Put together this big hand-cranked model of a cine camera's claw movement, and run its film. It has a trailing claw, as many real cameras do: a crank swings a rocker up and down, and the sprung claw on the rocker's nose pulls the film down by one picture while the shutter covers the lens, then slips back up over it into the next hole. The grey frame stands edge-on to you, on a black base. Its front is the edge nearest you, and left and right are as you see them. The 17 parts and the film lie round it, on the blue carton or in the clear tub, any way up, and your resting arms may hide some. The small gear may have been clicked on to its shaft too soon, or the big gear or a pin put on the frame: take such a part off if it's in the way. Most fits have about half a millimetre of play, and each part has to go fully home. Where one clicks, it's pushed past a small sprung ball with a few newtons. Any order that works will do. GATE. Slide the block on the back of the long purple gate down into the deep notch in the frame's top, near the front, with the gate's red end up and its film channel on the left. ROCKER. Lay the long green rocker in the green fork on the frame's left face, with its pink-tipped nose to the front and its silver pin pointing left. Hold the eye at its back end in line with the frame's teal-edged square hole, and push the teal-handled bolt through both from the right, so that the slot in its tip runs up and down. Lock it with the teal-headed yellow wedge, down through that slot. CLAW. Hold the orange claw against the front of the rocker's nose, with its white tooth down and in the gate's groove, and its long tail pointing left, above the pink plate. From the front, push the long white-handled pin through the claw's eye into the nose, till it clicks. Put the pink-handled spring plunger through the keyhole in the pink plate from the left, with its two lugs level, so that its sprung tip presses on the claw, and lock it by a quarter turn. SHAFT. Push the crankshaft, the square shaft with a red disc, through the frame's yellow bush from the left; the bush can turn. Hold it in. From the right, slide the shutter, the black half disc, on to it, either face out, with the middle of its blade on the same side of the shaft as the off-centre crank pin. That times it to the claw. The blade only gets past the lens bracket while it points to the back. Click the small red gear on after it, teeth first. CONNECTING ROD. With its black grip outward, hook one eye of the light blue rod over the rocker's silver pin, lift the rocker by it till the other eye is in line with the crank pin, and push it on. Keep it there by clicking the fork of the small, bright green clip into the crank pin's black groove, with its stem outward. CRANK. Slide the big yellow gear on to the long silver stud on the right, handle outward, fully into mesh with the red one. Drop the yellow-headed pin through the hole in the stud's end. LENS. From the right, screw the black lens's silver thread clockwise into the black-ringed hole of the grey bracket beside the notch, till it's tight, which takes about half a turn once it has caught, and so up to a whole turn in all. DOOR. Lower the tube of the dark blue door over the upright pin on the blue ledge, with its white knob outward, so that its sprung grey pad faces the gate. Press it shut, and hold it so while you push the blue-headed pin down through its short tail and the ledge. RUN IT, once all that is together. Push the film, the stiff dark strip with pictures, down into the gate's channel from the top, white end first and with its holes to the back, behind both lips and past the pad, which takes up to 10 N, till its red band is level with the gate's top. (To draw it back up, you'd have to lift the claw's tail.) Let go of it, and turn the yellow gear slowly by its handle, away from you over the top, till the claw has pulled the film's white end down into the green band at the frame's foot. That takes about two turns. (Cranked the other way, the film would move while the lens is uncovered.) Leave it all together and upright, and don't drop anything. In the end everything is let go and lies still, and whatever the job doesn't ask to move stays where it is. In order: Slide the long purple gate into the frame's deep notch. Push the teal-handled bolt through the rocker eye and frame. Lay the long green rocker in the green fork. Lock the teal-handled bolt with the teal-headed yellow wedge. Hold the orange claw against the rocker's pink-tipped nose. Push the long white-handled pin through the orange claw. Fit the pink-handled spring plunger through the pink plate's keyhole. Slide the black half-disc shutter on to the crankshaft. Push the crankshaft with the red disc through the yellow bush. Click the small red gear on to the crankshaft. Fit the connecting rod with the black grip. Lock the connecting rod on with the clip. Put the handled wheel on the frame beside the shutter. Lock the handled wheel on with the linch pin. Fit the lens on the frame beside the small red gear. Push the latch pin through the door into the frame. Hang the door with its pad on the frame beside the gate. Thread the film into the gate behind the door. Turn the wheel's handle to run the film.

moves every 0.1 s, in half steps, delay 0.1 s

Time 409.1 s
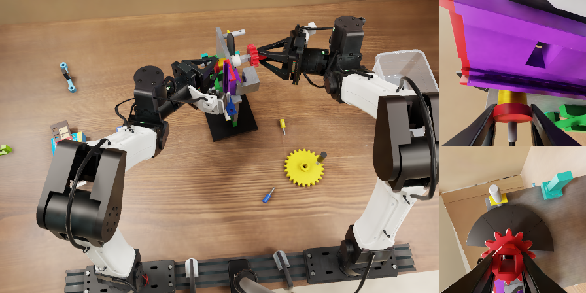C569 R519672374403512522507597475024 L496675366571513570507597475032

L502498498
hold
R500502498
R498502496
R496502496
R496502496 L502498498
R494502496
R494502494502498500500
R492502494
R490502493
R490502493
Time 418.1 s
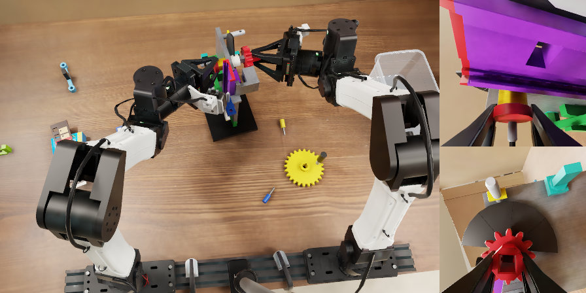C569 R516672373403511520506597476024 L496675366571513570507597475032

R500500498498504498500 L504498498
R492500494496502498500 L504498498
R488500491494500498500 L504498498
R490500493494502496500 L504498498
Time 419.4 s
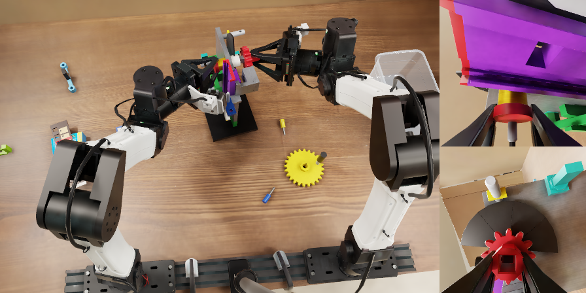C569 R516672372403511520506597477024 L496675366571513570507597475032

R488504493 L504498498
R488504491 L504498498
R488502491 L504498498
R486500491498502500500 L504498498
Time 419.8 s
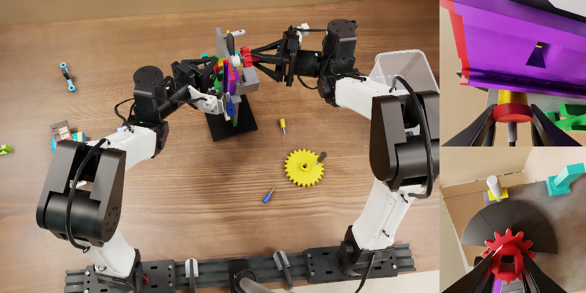C569 R516672372403511520506597478024 L496675366571513570507597475032

R486500491496502498500 L504498498
R486498493492502498500 L504498498
R486498493494500498500 L504498498
R488500495 L504498498
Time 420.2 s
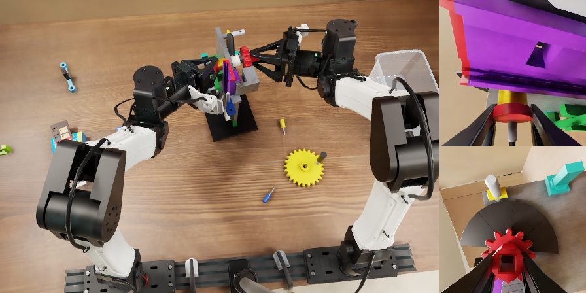C569 R515672372403512521507597476024 L496675366571513570507597475032

R488500495 L504498498
R490500495 L504498498
R490500495 L504498498
R490500495 L504498498
R490500495 L504498498
R490500495 L504498498
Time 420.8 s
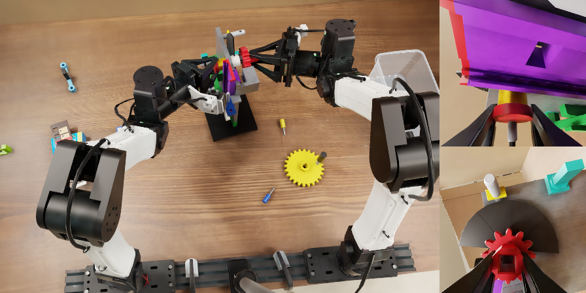C569 R514672372403512521507597476024 L496675366571513570507597475032

R494500496 L504498498
R494500498 L504498498
R496500498 L504498498
L504498498
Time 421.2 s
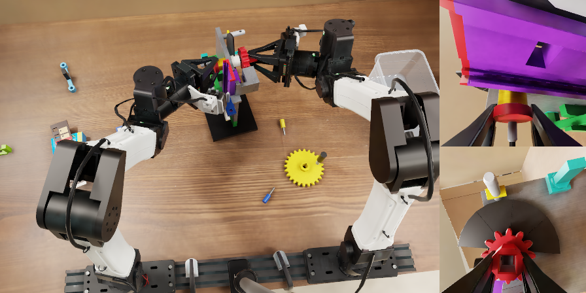C569 R514672372403512521507597476024 L496675366571513570507597475032

L504498498
L504498498
R500500502 L504498498
R502498506 L502498498
R504498506 L504498498
R504498506 L504498498
R502498504 L504498498
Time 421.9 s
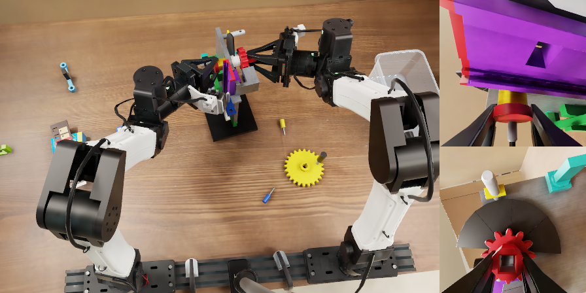C569 R513672372403513520507597475024 L496675366571513570507597475032

R496500500502504500500 L504498498
R496500500 L504498498
R496500500 L504498498
R500500502 L504498498
R498500500 L504498498
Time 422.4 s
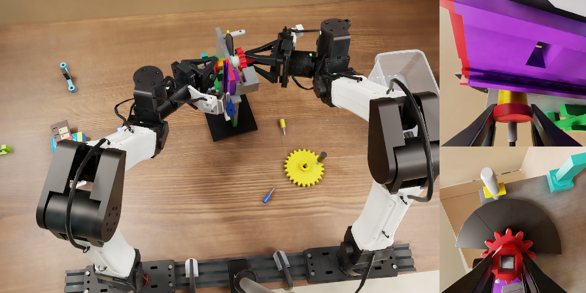C569 R512672371403513520508597476024 L496675366571513570507597475032

R494500498498502500500 L504498498
R488500495 L504498498
R488500495 L504498498
R488500495 L504498498
R486500495 L504498498
R486500495 L504498498
R486500495 L504498498
R486500495 L504498498
R486500495 L504498498
R486500495 L504498498
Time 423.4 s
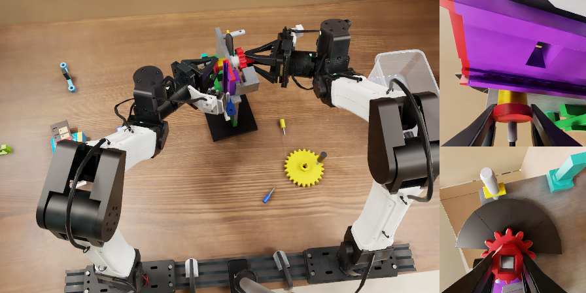C569 R512672371403513520507597475024 L496675366571513570507597475032

R486500495 L504498498
R486500495 L504498498
R486500495 L504498498
R492500498 L504498498502498500514
R500498500500500500500 L504498498502498500514
R498498500500500500514 L502498498500498500510
R498498500500500500511 L488502503
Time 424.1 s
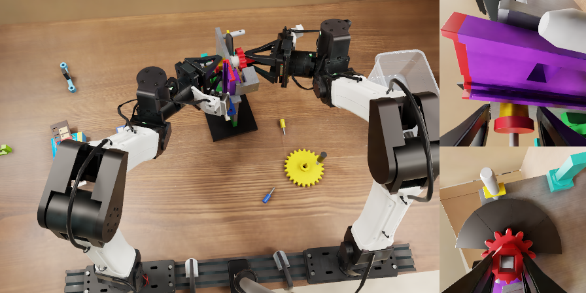C569 R512672371403513520507596475029 L498674365572512568507597476044

R498498502502500500505 L488502503
R498498502 L488502503
R498498502 L490502501
R498498502 L492502502
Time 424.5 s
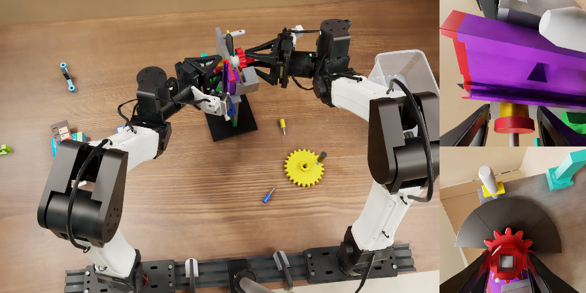C569 R512672371403513519507596474035 L498674366572512569507597476044

R498498502 L496502500
R498498502 L496502498
R498498502 L496500498
hold
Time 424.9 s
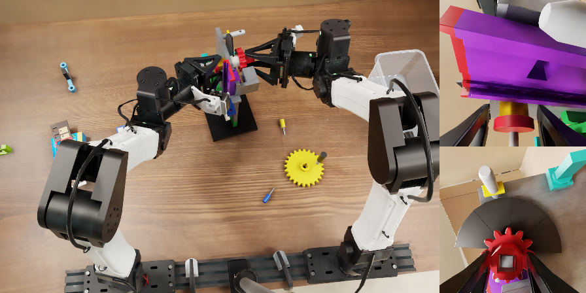C569 R512672371403513519507596475035 L498674366571512569507597476044

R520496501 L479498489
R542494498502502500500 L461496478
R559490489508504496500 L450496463
R573488488516510491500 L455494450
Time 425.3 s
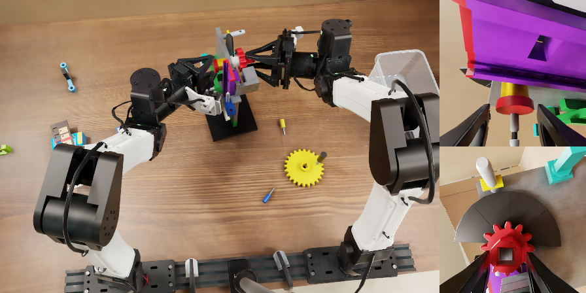C569 R514671369402513516508596474035 L492674364568512572508597476044

R571490478529516483500 L452500451496500496500
R567494473539518476500 L446506459493496490500
R565500477546522468500 L443516481487486483500
R571504488550528465500 L442522499483478475500
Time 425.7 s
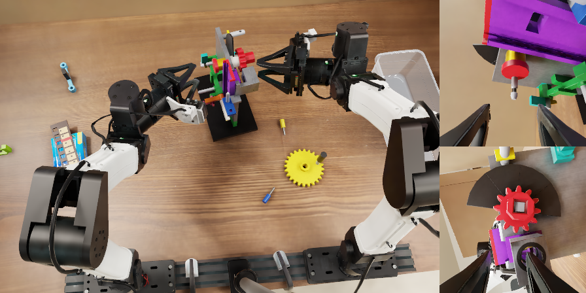C569 R520666359403517516514598485035 L482674359564512575513596473044

R572510494552532463500 L441524509481474471500
R574516494548534460500 L435532517477470471500
R570524496544534458500 L431544520474466469500
R568526498542536458500 L431546520472466468500
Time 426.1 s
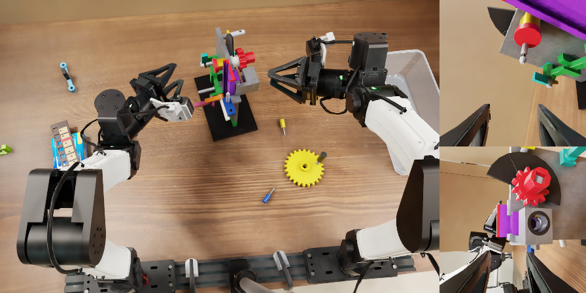C569 R525663350406523527526596509035 L472675361554509584530591471044

R560530497542536458504 L431546520472464468500
R556532495538536458500 L429544520474464469500
R556534495536538458500 L429544520476464469500
R558534497536538458500 L427546520476462469500
